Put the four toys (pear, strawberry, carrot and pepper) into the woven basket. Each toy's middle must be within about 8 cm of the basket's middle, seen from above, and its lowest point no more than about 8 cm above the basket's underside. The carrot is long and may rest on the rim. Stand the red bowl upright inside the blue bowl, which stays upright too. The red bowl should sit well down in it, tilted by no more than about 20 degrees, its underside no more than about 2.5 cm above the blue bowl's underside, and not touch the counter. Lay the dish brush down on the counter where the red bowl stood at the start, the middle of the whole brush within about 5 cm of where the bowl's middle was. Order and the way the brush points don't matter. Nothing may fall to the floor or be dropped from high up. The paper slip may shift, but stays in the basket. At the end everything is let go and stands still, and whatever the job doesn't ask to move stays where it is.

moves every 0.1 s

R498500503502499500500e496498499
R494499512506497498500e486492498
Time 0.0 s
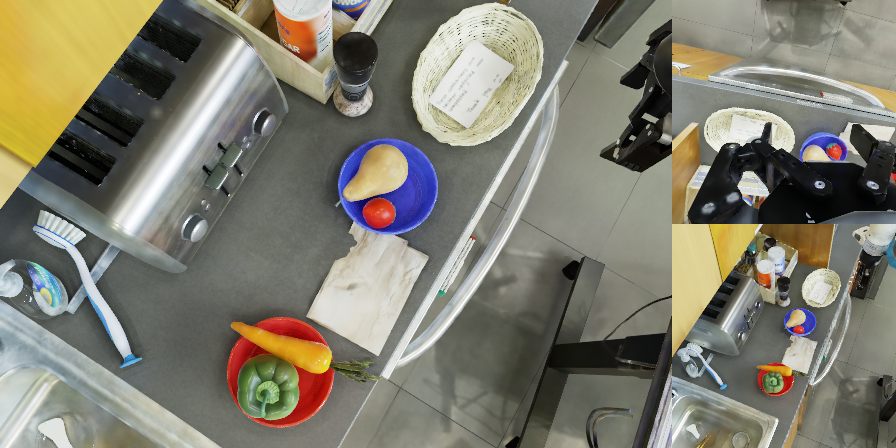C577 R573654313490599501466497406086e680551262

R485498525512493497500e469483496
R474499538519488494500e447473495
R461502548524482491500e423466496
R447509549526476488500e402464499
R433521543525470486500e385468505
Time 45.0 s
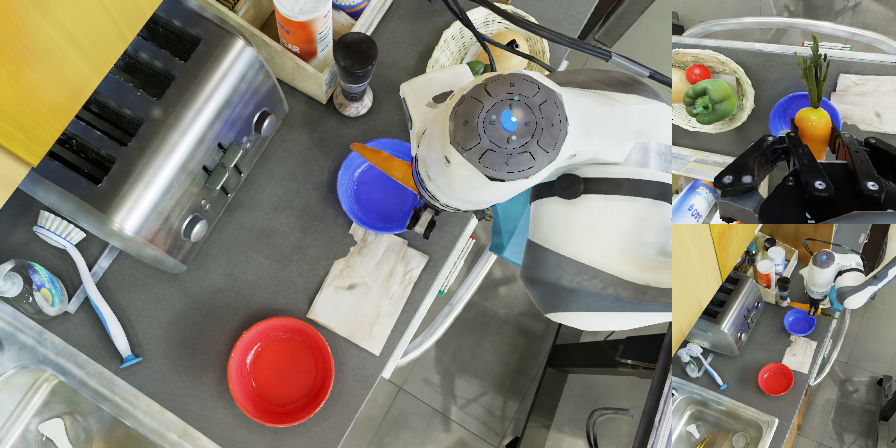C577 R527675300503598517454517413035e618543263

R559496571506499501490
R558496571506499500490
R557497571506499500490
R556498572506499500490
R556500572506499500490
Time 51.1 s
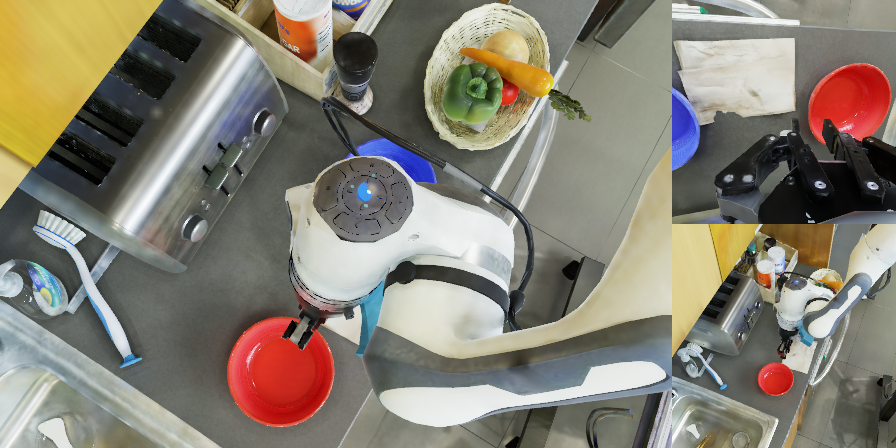C577 R491689263487598484449480416032e592555267

R496503492495499499500
R498504493496499499500
R499504496497499499500
R500502498
hold
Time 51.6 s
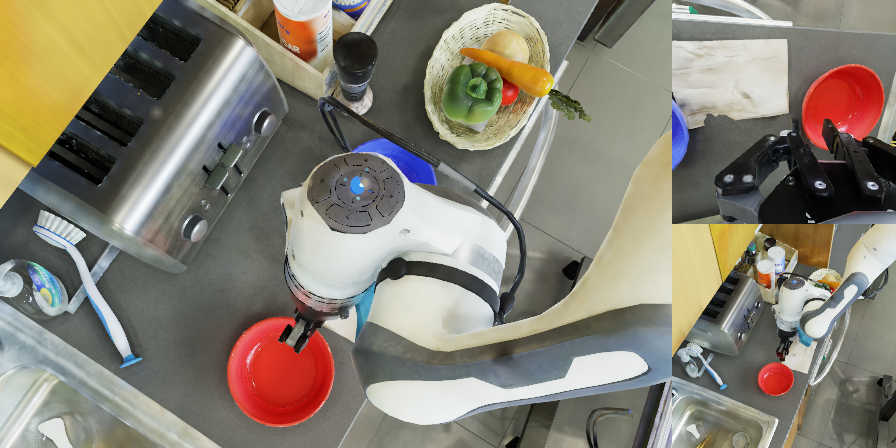C577 R490690261487597480449476417032e591556268

hold
hold
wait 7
R499510498
R497521496
R495532493
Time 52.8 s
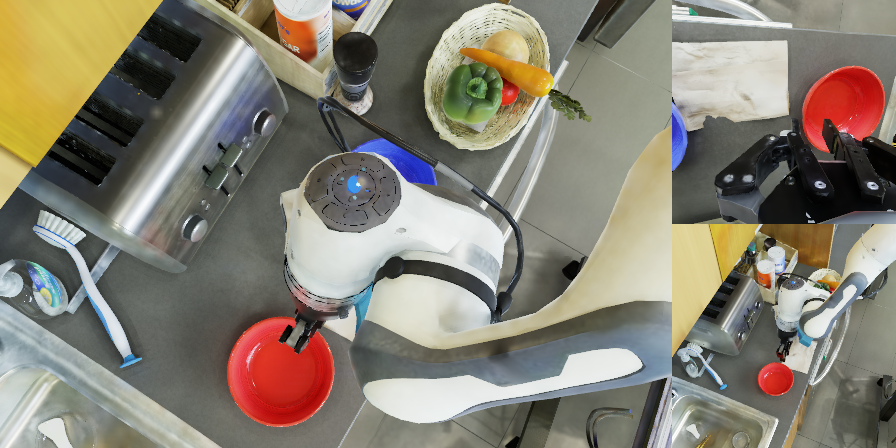C577 R491692261489597479449476417032e590557268

R492540492
R489539492
R487534494
R489525497
R490517500502500502500
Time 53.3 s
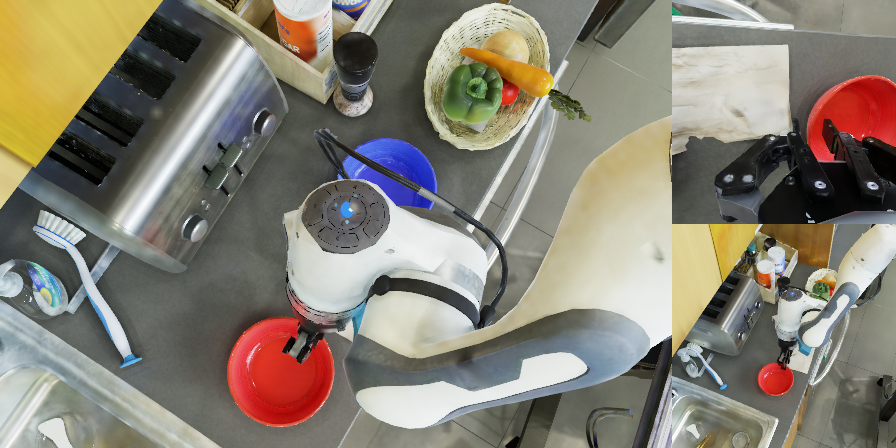C577 R491702258490597478449476417032e584562270

R491510501502500502500
R491507502503500502500
R492505502503500503500
R492506502503500502500
R493506503503500502500
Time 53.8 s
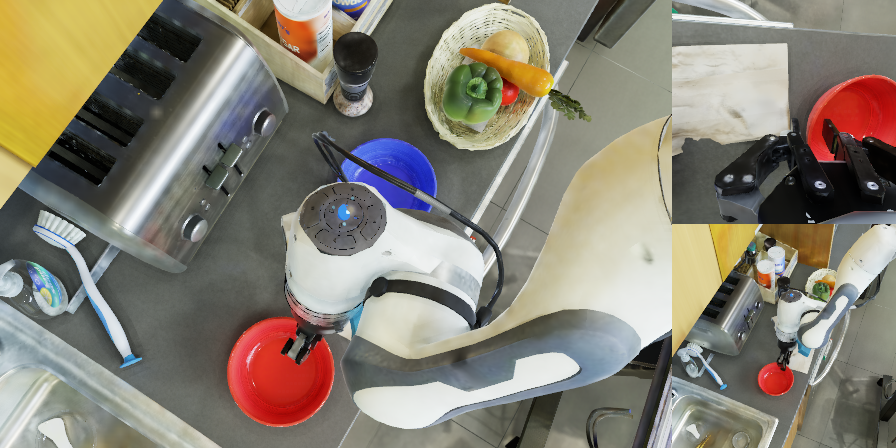C577 R490703257490597478449476417032e583563270

R493506503503500502500
R494505503503500502468
R496504503502501501468
R498502502501501500471
R499500501500501500481
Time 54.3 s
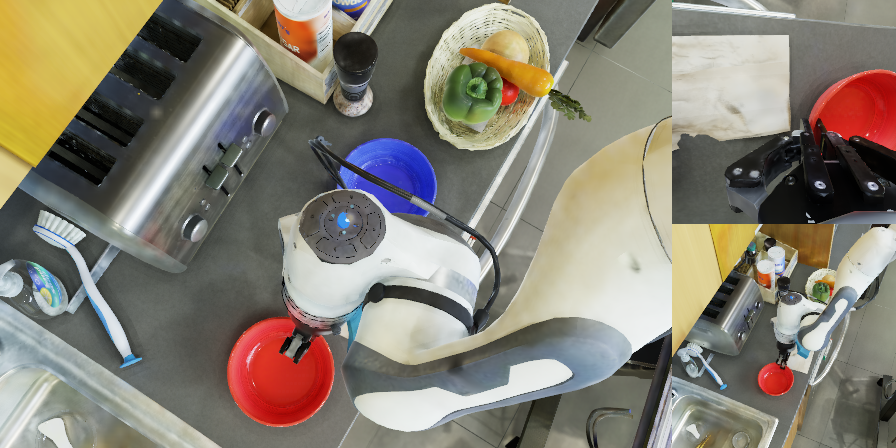C577 R489705258488597480450477417007e582564269

R499499501500501500490
hold
hold
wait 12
R501486500
R501473500
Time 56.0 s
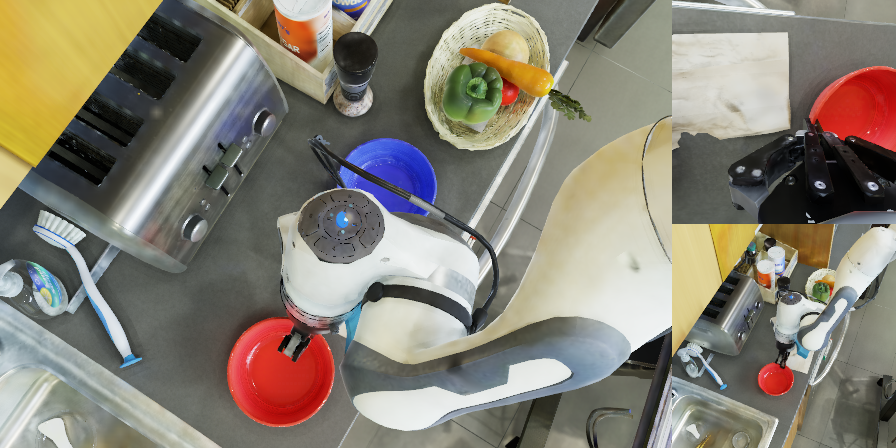C577 R488704258488597480449477417003e583564269

R506455507
R513440513
R528446534
R543457553
R555476567
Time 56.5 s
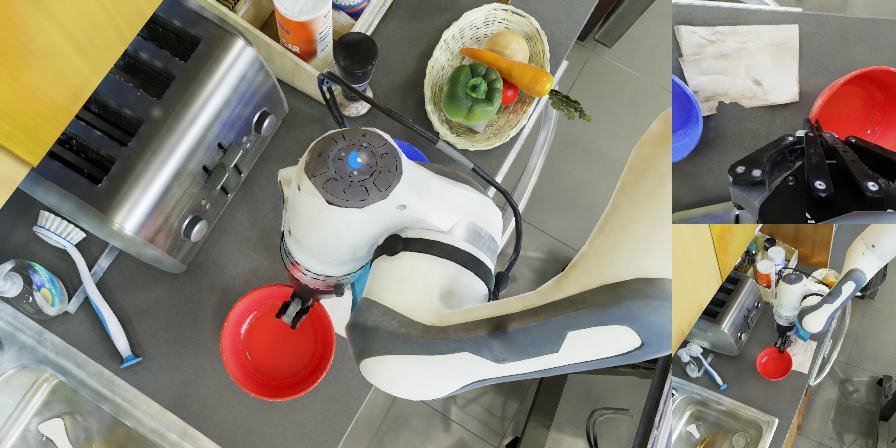C577 R490688270486597482448478417003e592556270

R560489572498498498497
R561496571497498498497
R559497568497497499497
R556496567497497499497
R554494566497497500497
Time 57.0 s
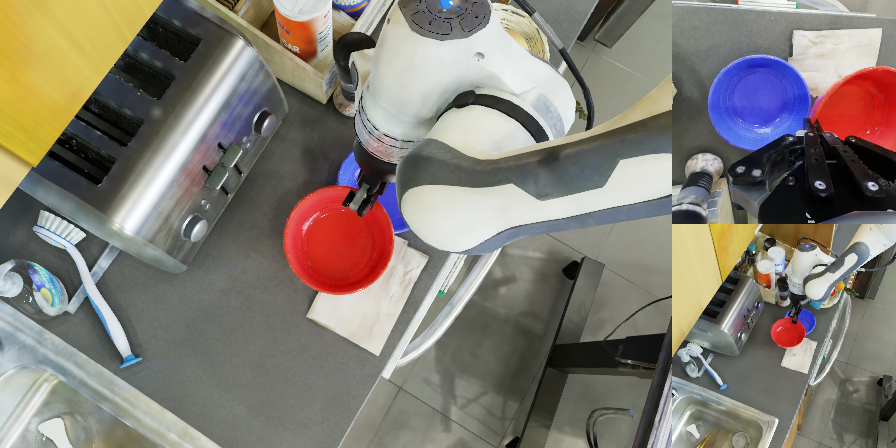C577 R509688302488598482448479417003e601552277

R550493561497498500497
R547493556497498500497
R537499540497498500497
R527504526497497500497
R515504508497497501497
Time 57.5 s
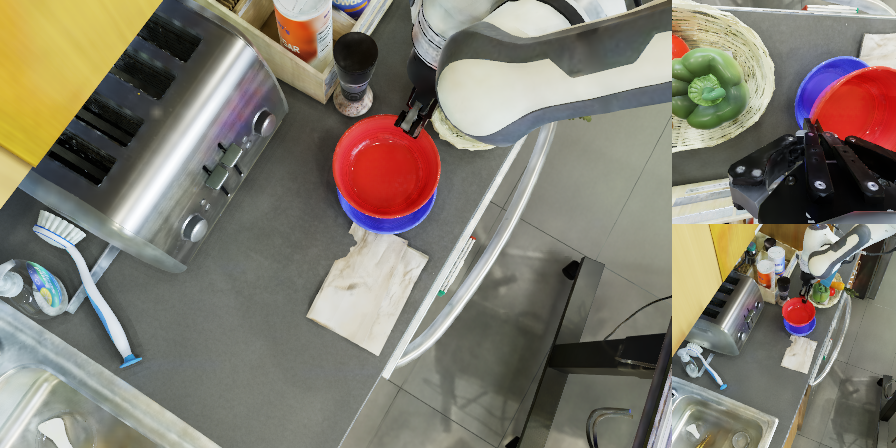C577 R523688324488598483447480417003e606551282

R508503497496497501497
R504502492496498501497
R503502492496498501497
R503501492497498501497
R503501493497498500497
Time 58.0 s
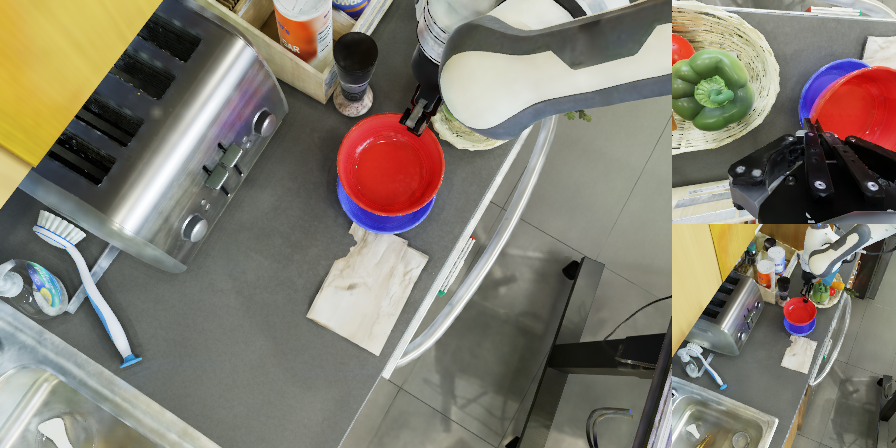C577 R524688324488598482448478417003e606551282

R502501494497498500497
R501500496
R501500498
hold
hold
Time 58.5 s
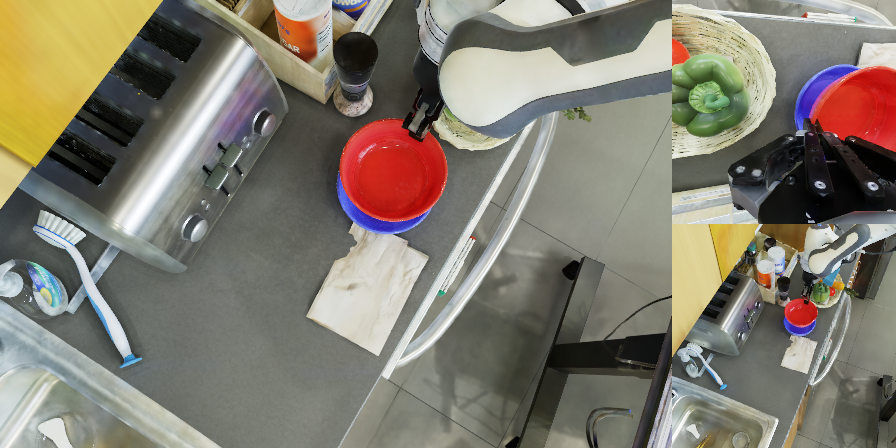C577 R524689322488597480450476417003e606552282

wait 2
R499506502
R497512503
R497517503
R497520503
R495521505
R493521507
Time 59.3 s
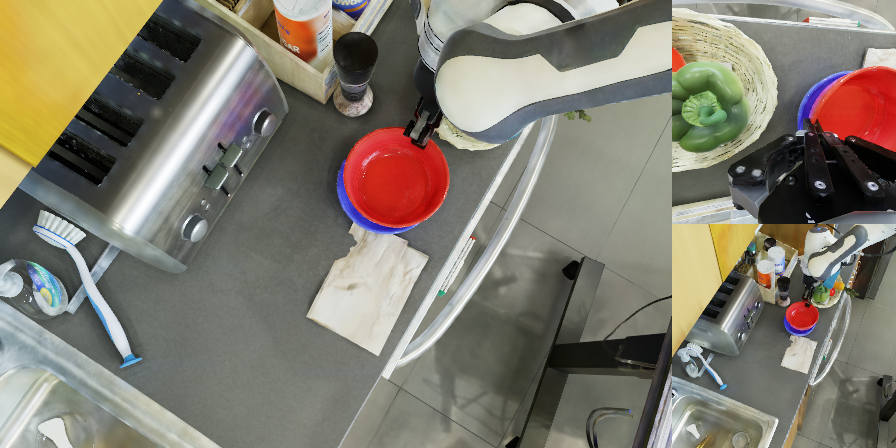C577 R526694321490597478450476417003e604553284

R492520507
R492519507502501502497
R493514506502501502497
R494510505502501502497
R494506505502501502497
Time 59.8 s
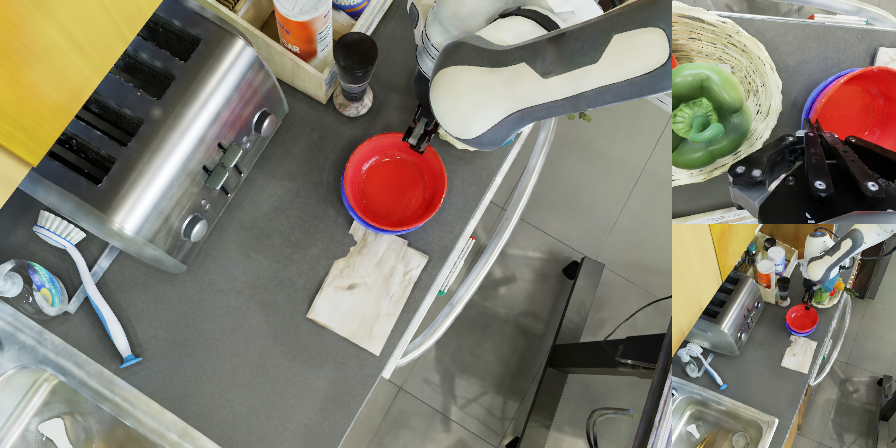C577 R526698321490597478449476417003e602555286

R493505506502501502497
R493504506502501502517
R493505506502500502517
R493505506503500502515
R493505505503500502506
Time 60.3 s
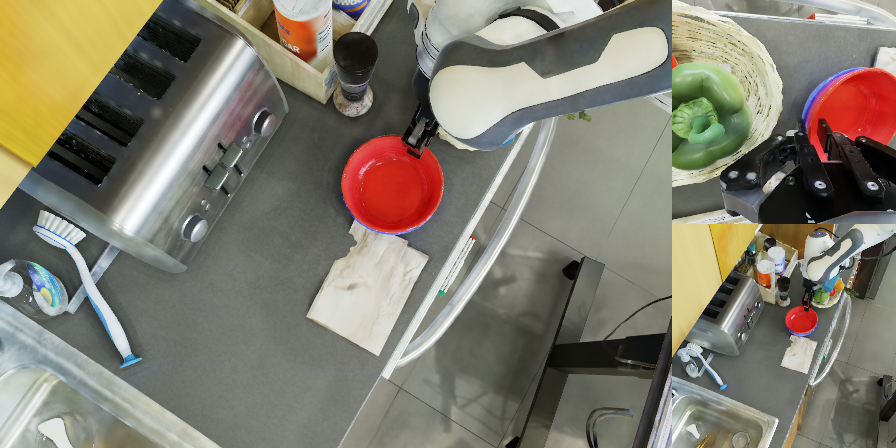C577 R526698322490597478450476417020e602555286

R493505505502501502500
R494505505
R494504503
R495503502
R496501500
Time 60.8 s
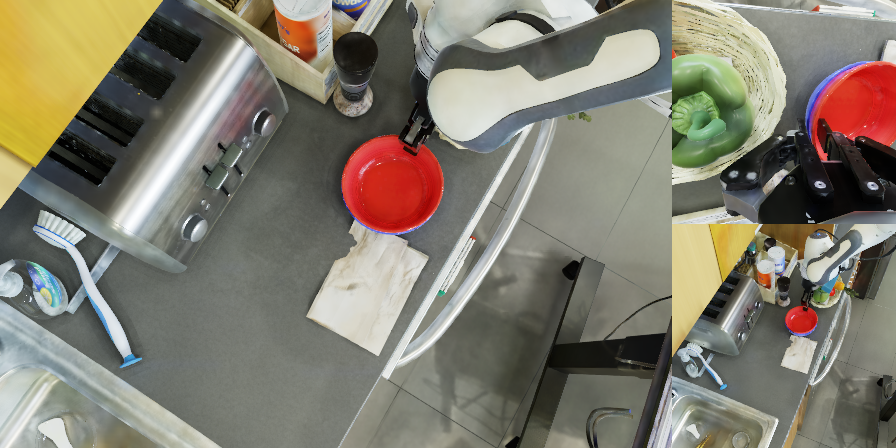C577 R525700323488597480449477417020e601556287

R497500500
hold
hold
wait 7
R501486500501501500500
R502473502502502501500
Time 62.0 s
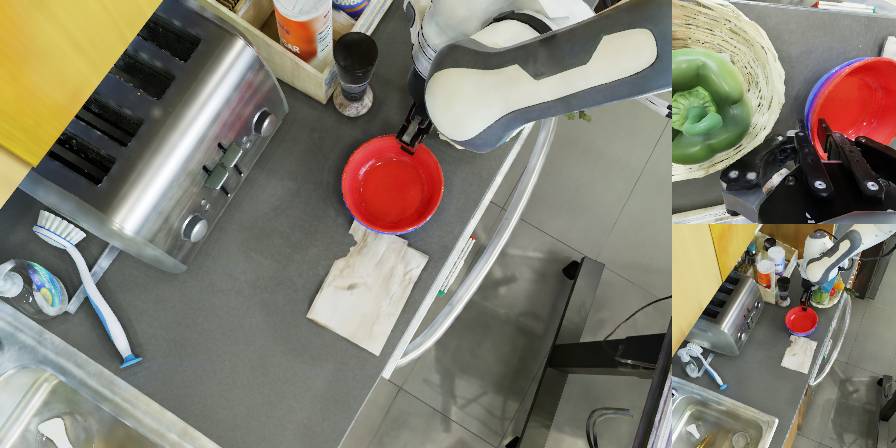C577 R524699323488597480449476417020e601556286

R489459491505506502500
R478449478508509504500
R462457457510512505500
R452471440512513505500
R447485432512513505506
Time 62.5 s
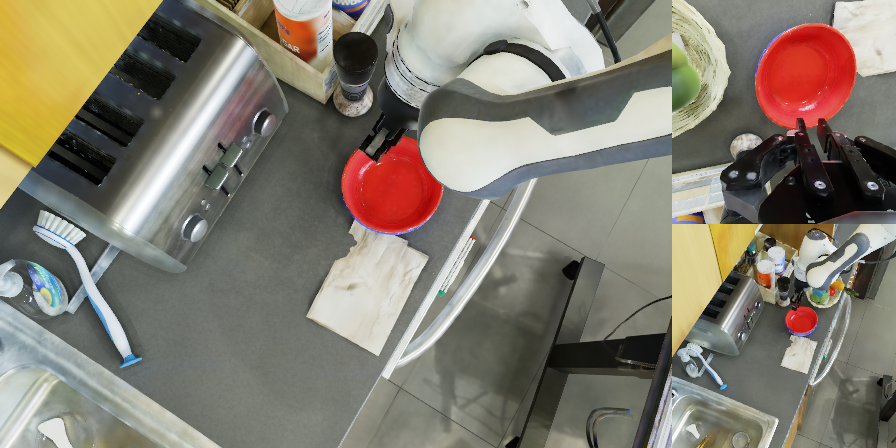C577 R508686313479597490442479422020e603552278

R445494431512513505506
R444498436511513506506
R442500441511514507500
R439502444511514507500
R434502445511514508500
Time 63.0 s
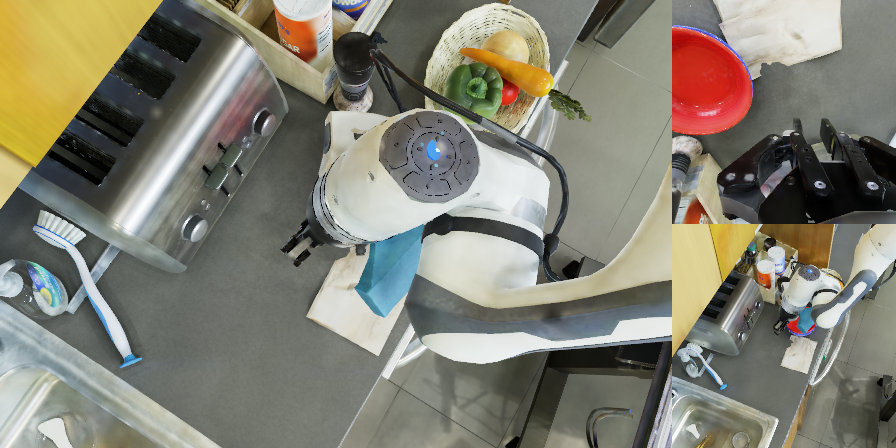C577 R489685288471596505432483428027e596553267

R430501445511513509500
R427501445511513510500
R426501446511513511506
R424501446511513511506
R421501449512513511506
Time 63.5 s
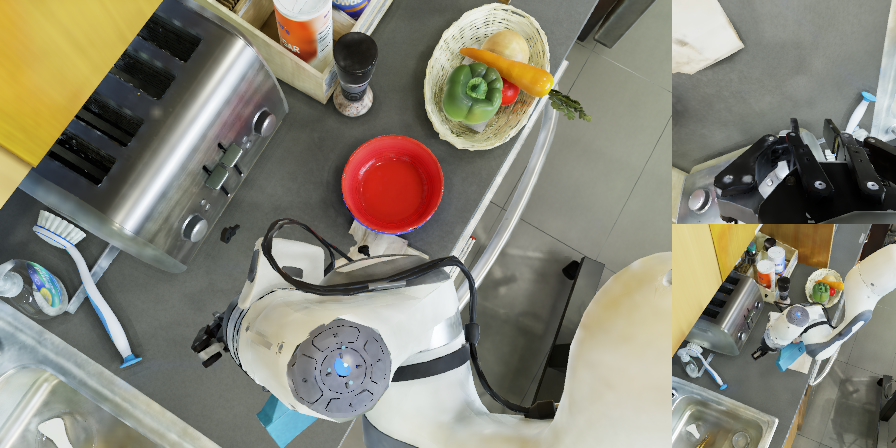C577 R463685261461590520423480439034e582564247

R419501451512513511500
R414503475512511509500
R409506496511509508500
R417520522509506506500
R426533537506504504500
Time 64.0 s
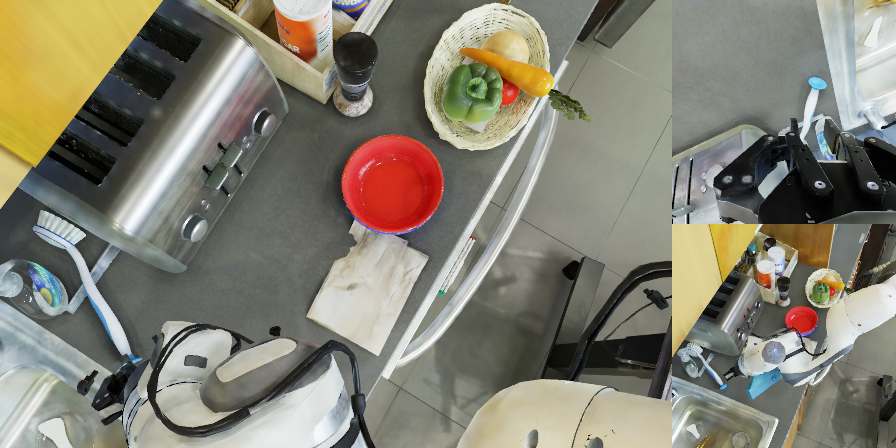C577 R436687252456584532419478445035e570583235

R444538536504503502500
R457538527503502501500
R471523512
R481509501
R488499495
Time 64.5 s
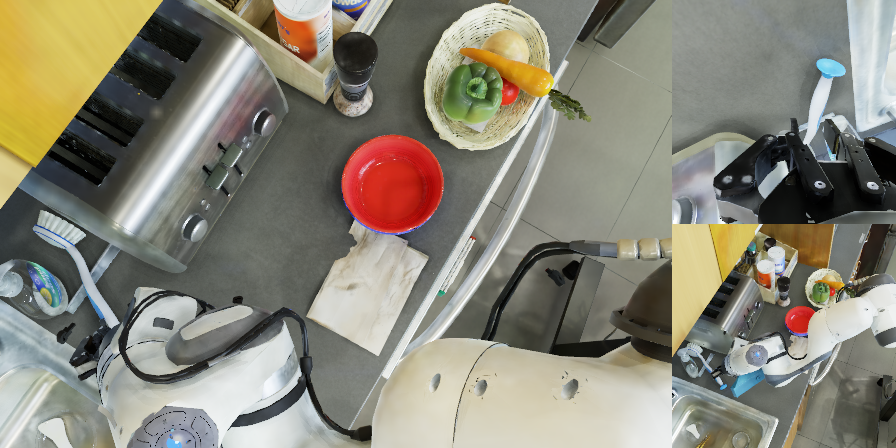C577 R425700261455582534419477447035e561601240

R492493495
R495493497
R497494499
R498496499
hold
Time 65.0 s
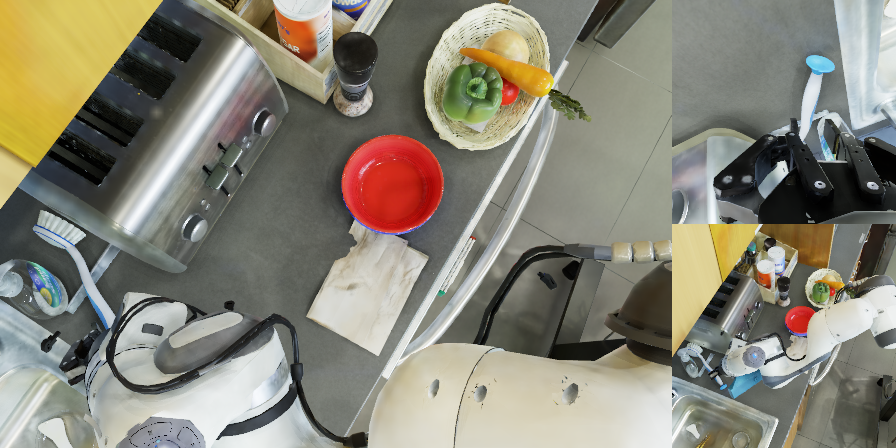C577 R423698260455582535418478447035e561602240

hold
hold
hold
hold
hold
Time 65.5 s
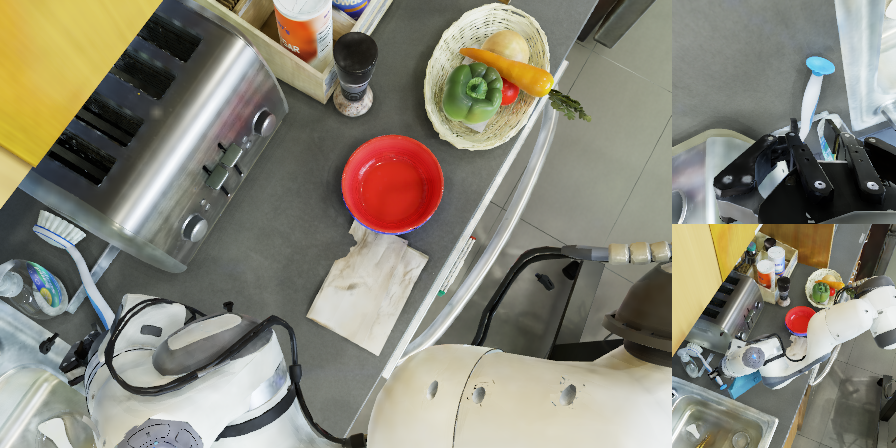C577 R423699260456582535418479446035e561604240

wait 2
R493508502
R486517503
R481525507
R478531511
R479529512
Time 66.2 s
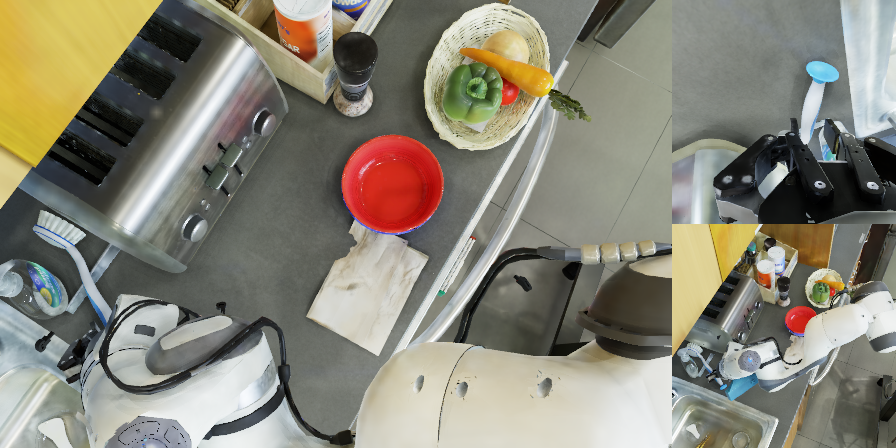C577 R420704261457583536418480447035e559611242

R480524511
R485516508
R489509505
R492504503
R494501502
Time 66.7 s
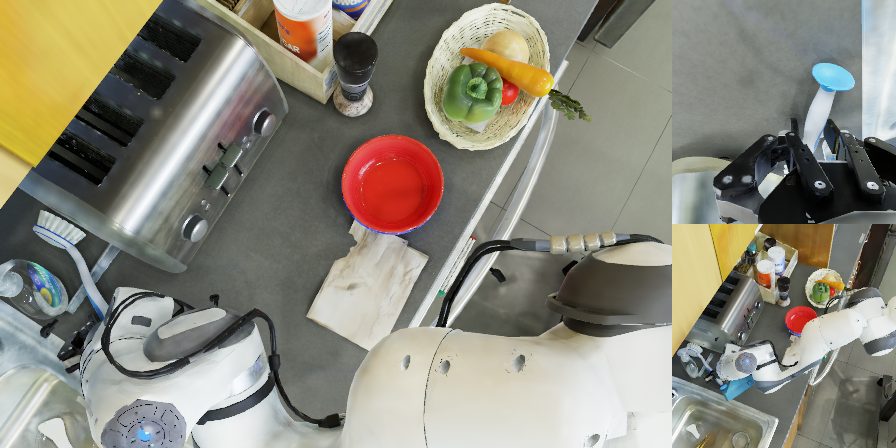C577 R417710264456582536418480446035e558622246

R496501502
R497501502
R498501502
R498501502
R499500503499499500465
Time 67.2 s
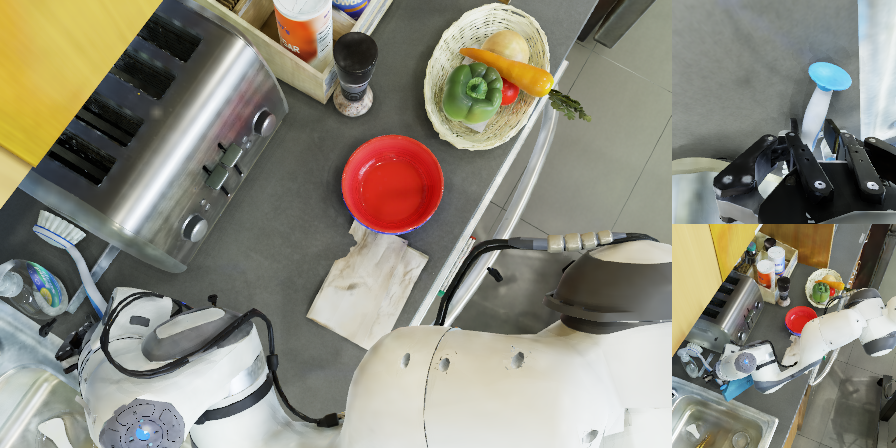C577 R416710264456582535418479446033e558623246

R499500502499499500465
R500500501500499500468
R500499500500500500478
R500499499500500500481
R500499498500500500481
R500499499500500500481
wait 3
R503487497
R507474494
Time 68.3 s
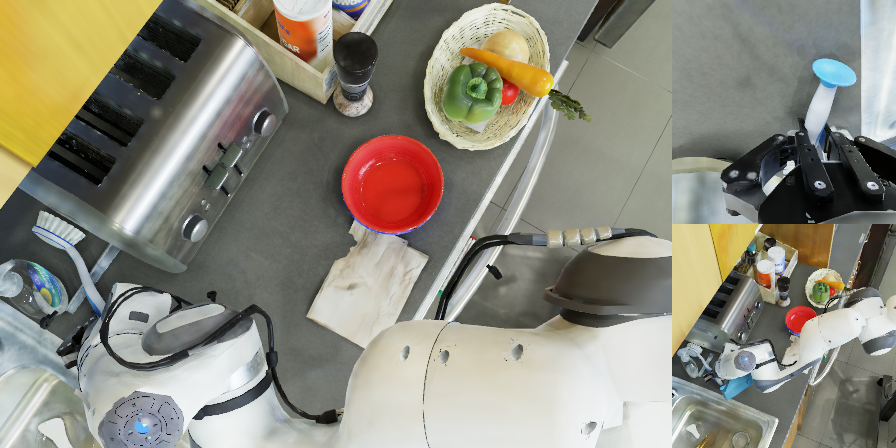C577 R416710264456583534418479446019e558621246

R516459487
R527448481
R547451472
R566458466
R584474461501504499490
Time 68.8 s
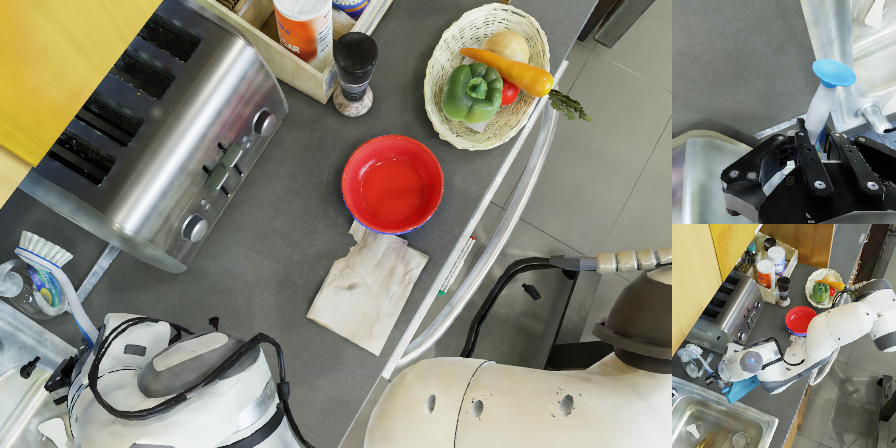C577 R421695253453582534420478444019e562603238

R598487459500505498490
R607496459499505498490
R608497460499505499490
R607496466498507499490
R606495470497509500490
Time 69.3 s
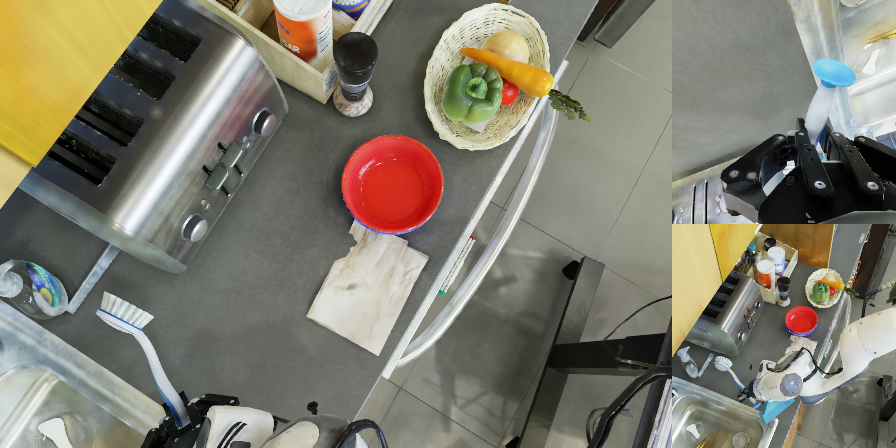C577 R451695233456582538418480447019e576583220

R600499489497518500490
R594505507497525501490
R572516518498524501490
R553525523499521501490
R533525520499514501490
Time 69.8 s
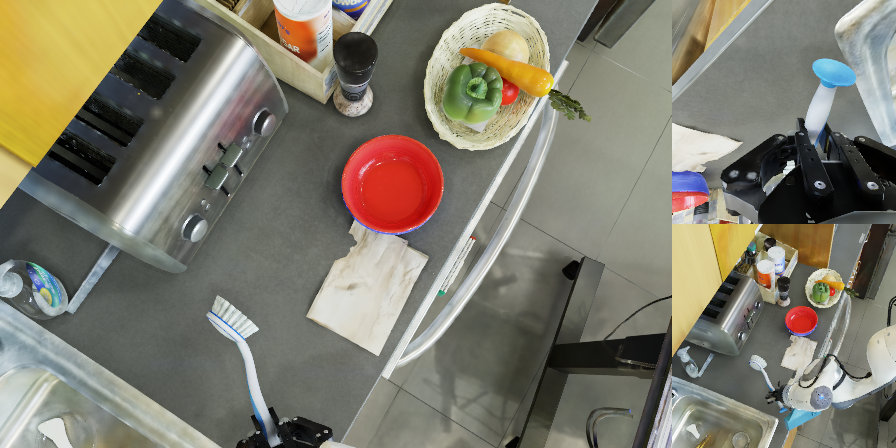C577 R475701231465582545408480466019e588576210

R519521517499509501490
R511517512499506501490
R507514508498505502490
R505511506498504502490
R504509504498503502490
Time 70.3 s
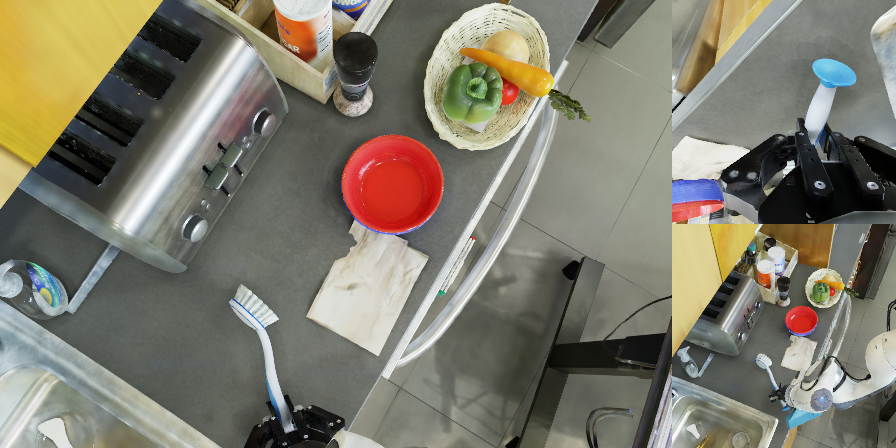C577 R478707234468582548407481470019e587578209

R504508503498503502490
R504506502497503502490
R503505502497503503490
R502504502497502503490
R502504502497502503515
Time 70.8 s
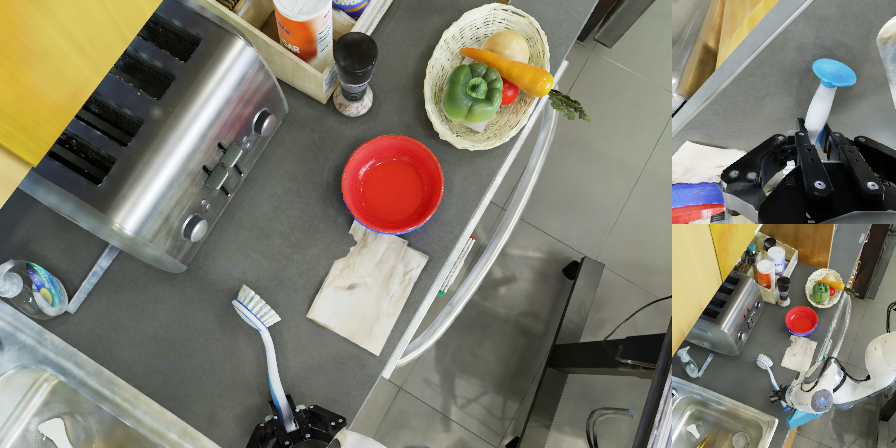C577 R479708234468582548407481470019e587579208

R503504502497502502515
R503503503498503502515
R503503503498503502508
R503503503498503502500
R503503503498503502500
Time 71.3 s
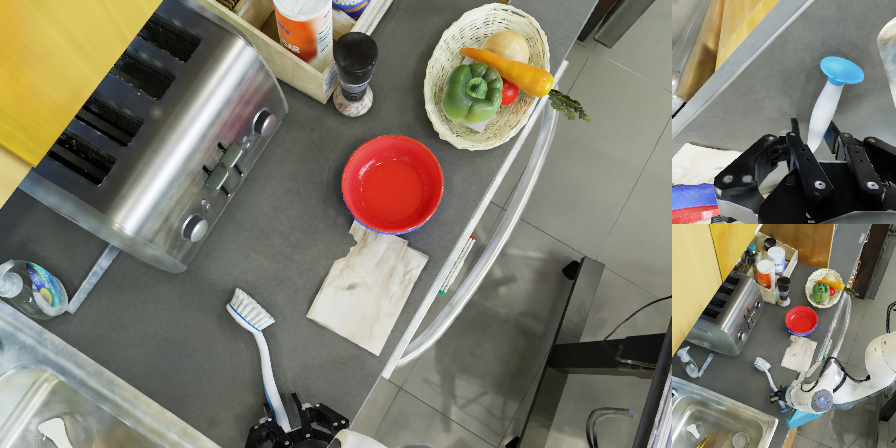C577 R479708234468582548406480471034e587580208

R503502503498502502500
R503501503
R503500503
R502499503
R502498502
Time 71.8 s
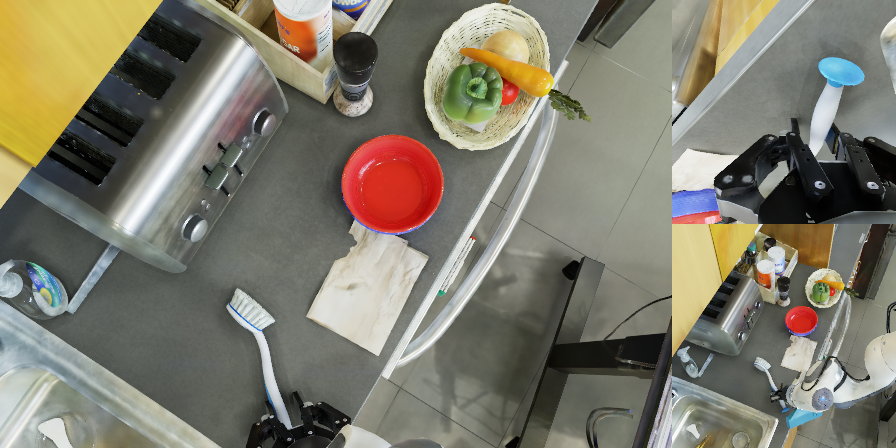C577 R479709234467582547406478472034e587580208

R502498501
R502498499
R501498499
R501498498
R501498499
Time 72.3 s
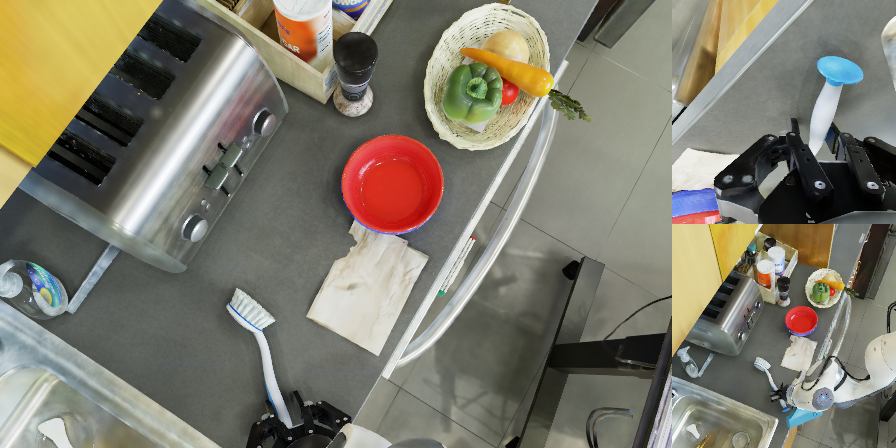C577 R479709234467582547406478472034e587580208

hold
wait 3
R504491495
R508482490
R515469483500500499511
R521458478500501499511
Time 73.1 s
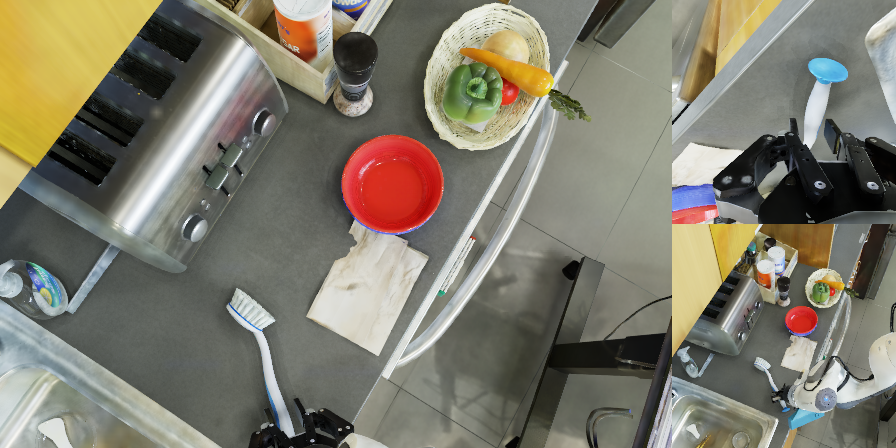C577 R480705231466582546407477471040e590577208

R528451478500501498533
R532448479500501498524
R531455484500501498540
R528462490501501498532
R520476497501501498522
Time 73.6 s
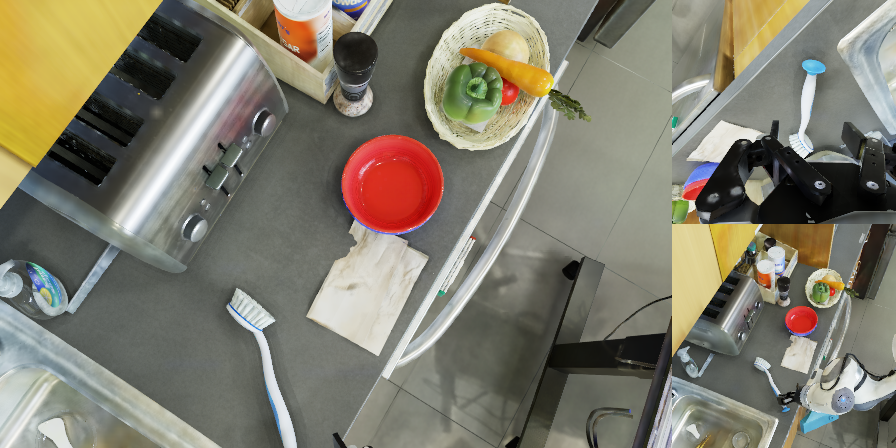C577 R488689223467583545407477473077e601565209

R512486502502500499514
R506493505502500499505
R503495506
R501495505
R500495504
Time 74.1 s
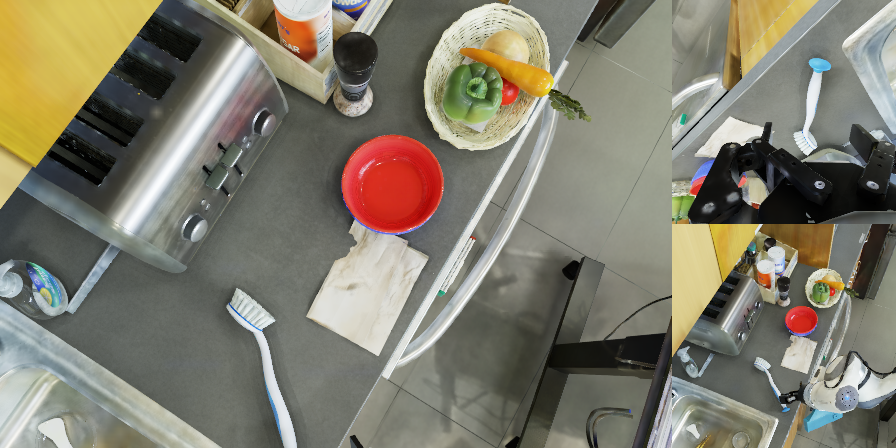C577 R491688223467583545406478473086e603562211

R499495503
R499496502
R499497501
R499499500
hold
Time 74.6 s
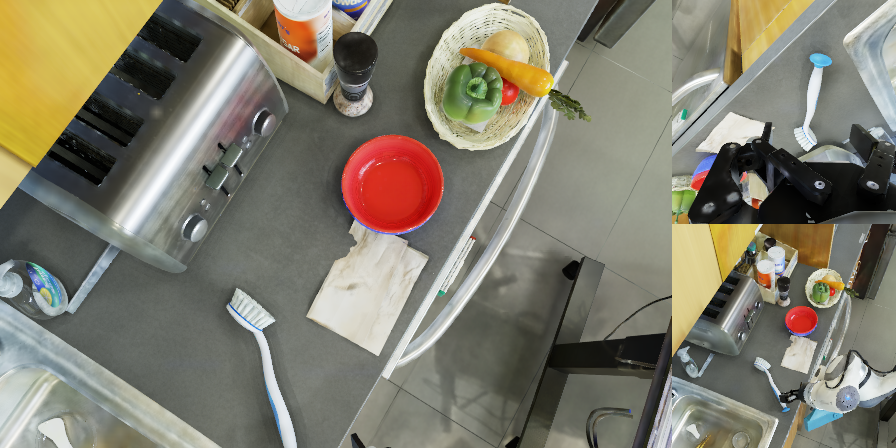C577 R491686224468582546406479472086e603562212

hold
hold
hold
hold
hold
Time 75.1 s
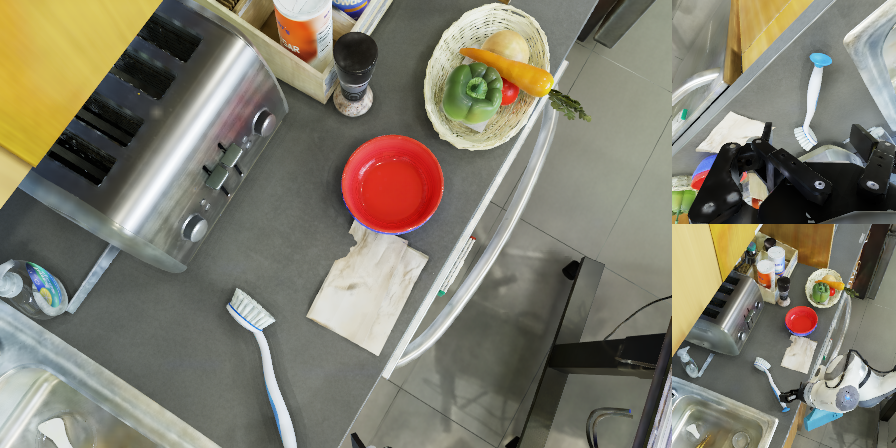C577 R491686224468582546406479472086e603562212

R498501499
R498501499
R498501499
R499501499
hold
